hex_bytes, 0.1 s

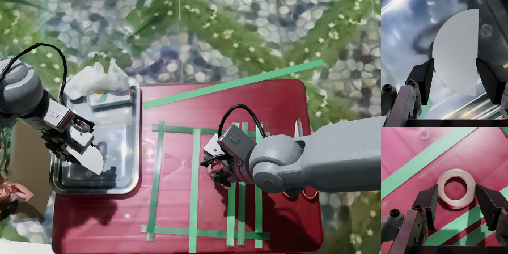R 63 1017 279, -29 93 23, 62 0 78, 43. L -253 1019 314, 24 96 -15, -52 0 -85, 51. Camera 1033, 0 94 35, 100 0 0

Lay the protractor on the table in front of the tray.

8267FD787800800800FFF82280D7887F47FC7FA8A9
